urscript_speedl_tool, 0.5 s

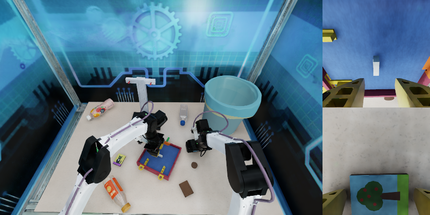R 190 794 445, -5 94 34, 99 0 16, 74. L -23 736 395, 22 97 -10, 43 0 90, 34. Camera 807, -1 72 69, 100 1 0

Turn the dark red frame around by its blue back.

speedl(in_tool([0.003, -0.001, 0.001, 0.00, 0.01, 0.00]), a=5) # right
rq_move(47) # right
speedl(in_tool([0.005, -0.003, 0.031, 0.03, 0.00, 0.01]), a=5) # left
rq_move(165) # left
